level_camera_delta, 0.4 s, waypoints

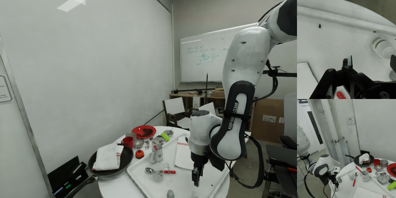R 207 531 462, 0 100 -1, -61 -1 -80, 62. Camera 647, -2 25 97, 100 6 0

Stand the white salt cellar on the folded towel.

R468511467501490500501
